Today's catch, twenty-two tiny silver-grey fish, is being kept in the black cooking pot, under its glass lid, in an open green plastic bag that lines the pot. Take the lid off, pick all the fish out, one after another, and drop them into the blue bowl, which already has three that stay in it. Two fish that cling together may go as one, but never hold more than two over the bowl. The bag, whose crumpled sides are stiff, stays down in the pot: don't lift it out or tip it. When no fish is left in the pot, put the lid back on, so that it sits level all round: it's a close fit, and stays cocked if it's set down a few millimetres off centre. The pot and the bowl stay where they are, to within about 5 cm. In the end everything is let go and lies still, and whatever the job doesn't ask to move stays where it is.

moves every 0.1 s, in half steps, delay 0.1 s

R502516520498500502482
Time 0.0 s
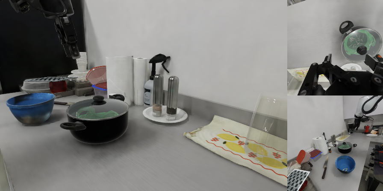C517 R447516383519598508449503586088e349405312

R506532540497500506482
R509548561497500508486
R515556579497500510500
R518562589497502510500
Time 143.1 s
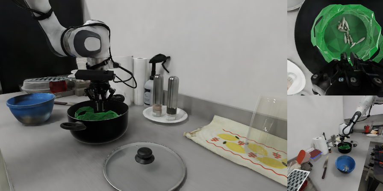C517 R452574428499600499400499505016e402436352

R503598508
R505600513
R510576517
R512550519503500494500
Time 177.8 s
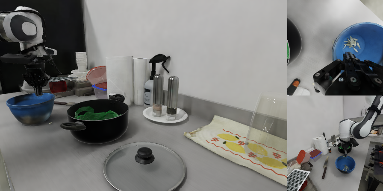C517 R379562440498600498402498522004e372419355

R455576515504520496496
R466586516504520496496
R473588515504520496496
R486562518504514496496
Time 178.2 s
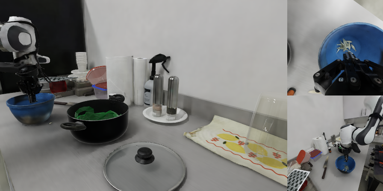C517 R372573440498600498405499531004e372423361

R494534519504508496496
R510488517504508498519
R524452514506512497519
R537428506506516497517
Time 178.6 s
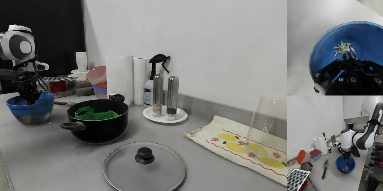C517 R371576441498600499406499534016e372425363

R544412493504518500507
R552410482502518500494
R559414471502516500494
R569432464500514500495
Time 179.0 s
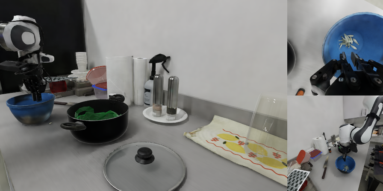C517 R379565443498600501410497543017e372421358

R574446462500514500500
R580464461500514502500
R580478463500514502500
R583486465502514502500
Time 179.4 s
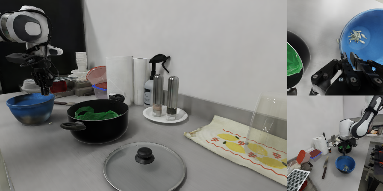C517 R392560439497600502413496550017e374418352

R585490467502514502500
R587492468502514502500
R590490472502514502500
R590490476502514502500
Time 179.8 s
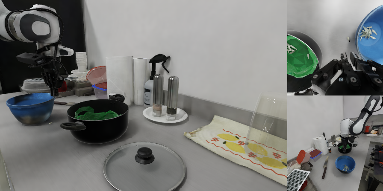C517 R405560434495600503418494557017e377418349

R590490480502514502500
R591492482502514502500
R591496482500514502500
R593500484500514502500
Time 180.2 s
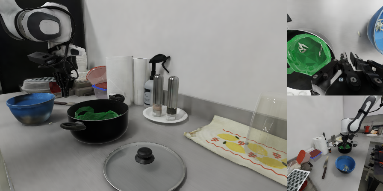C517 R418558431495600505422493563017e381418347

R593504484500514504500
R591514486500514504500
R589524486500514504500
R564522493500510504500
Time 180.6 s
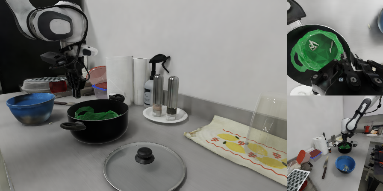C517 R431559427495600506428492569017e385420347

R554532496500508504500
R544534499500508504500
R542536499500508502500
R536530500500506502500
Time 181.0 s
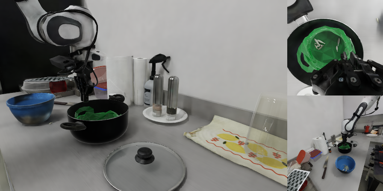C517 R438563426493600506431491572017e390423348

R532528502
R528524503502504500500
R526522503
R525522503502504500500
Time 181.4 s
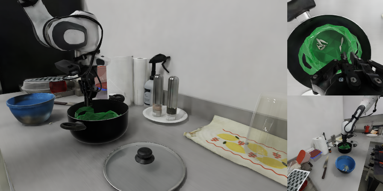C517 R441566425492600506433490573017e392426349

R525522505
R525522505504504498500
R525522505504504498500
R521518504
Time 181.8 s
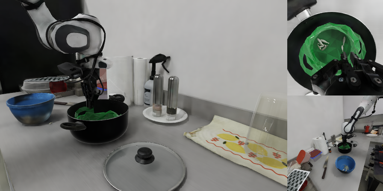C517 R443569424492599506434490574017e394427349

R517512504
R515508506
R513504507
R513504507
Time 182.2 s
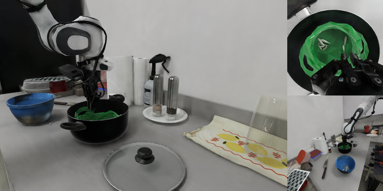C517 R444570424492599507435490575017e395428350

R511504505
R506504503
R502504502
hold
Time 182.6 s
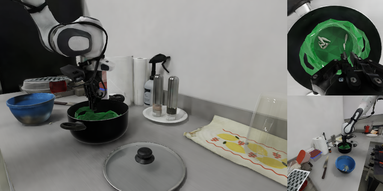C517 R445570425493599508435489575017e396429350

hold
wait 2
R494480503497512508490
R492460505492526517490
R487444505489536525494
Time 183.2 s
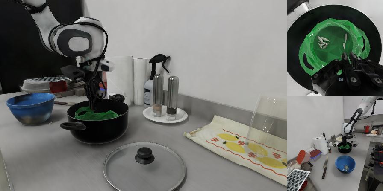C517 R445570425491599508438488577006e396429350

R481430506485542530500
R466430506485544530500
R454436505483544532500
R440452503483544532500
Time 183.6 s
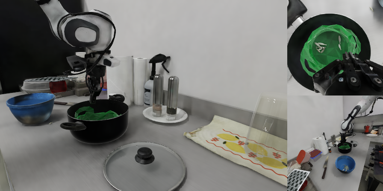C517 R443562427478597506456484588007e395428350

R430466504483546532500
R424478502483546532500
R422484501483546532500
R424484500483546532500
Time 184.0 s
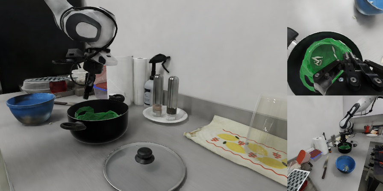C517 R434559429465593507478484596007e394428350

R423486498481546532500
R421490497481544532500
R419492497482544534500
R419496497482544534500
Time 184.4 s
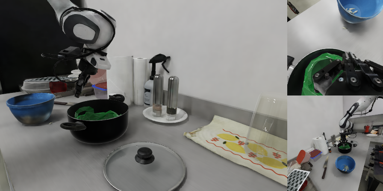C517 R425558431453587511501488599007e394428350

R421498497482546534500
R421506497483540530500
R421516497485534526500
R423532496488522517500
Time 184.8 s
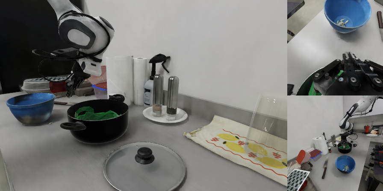C517 R416559432444581516519494598007e394428350

R428546500491514511500
R448540500492508505500
R452542501492506503500
R458538503494506501500
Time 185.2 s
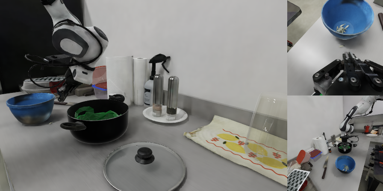C517 R407566433440579517524498597007e395430352

R460536504494506501500
R466528502494506501500
R470524501496506500500
R474518501496506502500
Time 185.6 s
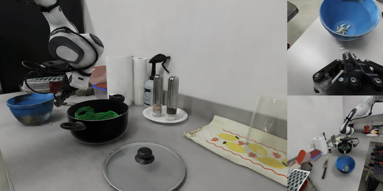C517 R403571434441579517525498597007e396432355

R474516499496504502500
R476514499
R476514499
R476514499
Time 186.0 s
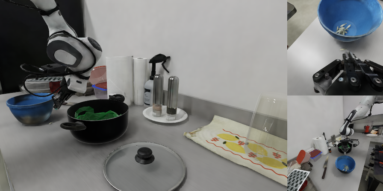C517 R401574434440578517526499597007e397434356

R476514499
R478510498
R482504498
R486500498
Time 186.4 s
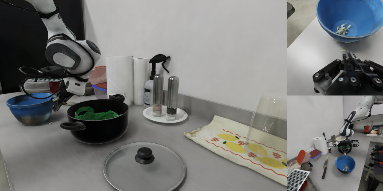C517 R399576435440579517526499597007e397435357

R488496497
R487496495
R489496495
R493496495
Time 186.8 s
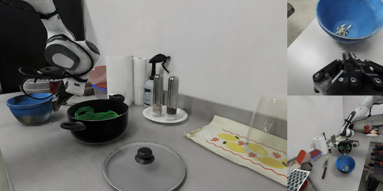C517 R398576435440578516526499597007e397435357

R497494494
R502492496
R502492496
R504492496
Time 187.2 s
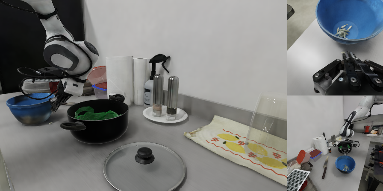C517 R398576435440578517527500596007e397435357

R502494496
R500496498
hold
hold
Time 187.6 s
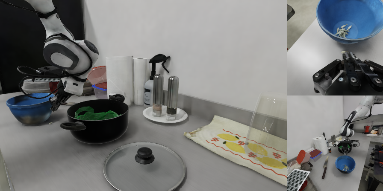C517 R398575434440578517527500596007e397434356

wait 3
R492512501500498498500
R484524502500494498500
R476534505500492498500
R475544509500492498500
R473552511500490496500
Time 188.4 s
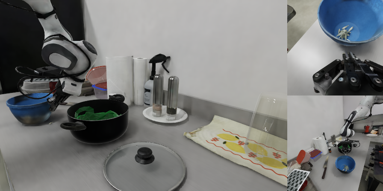C517 R395577434440578515526501597007e397435357

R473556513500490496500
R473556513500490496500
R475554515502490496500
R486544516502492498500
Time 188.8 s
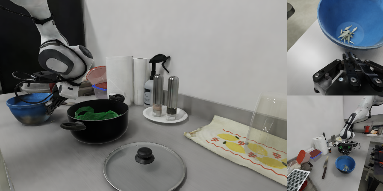C517 R390582434440579512522502597007e397437360

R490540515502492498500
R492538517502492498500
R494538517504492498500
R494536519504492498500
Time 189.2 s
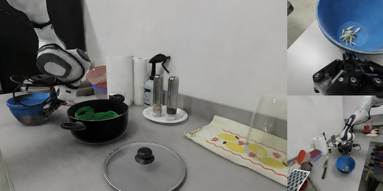C517 R388585434440580511521502598007e397439361

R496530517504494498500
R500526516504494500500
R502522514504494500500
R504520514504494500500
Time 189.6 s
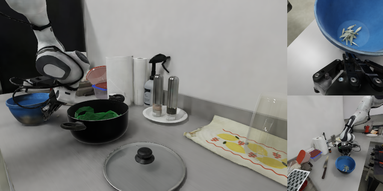C517 R387587435440580510520502598007e397440362

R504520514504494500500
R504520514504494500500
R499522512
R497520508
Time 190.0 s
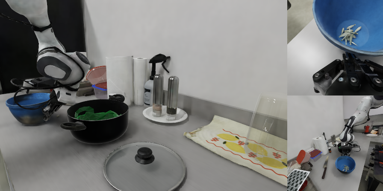C517 R387588436440579511518501598007e398442363

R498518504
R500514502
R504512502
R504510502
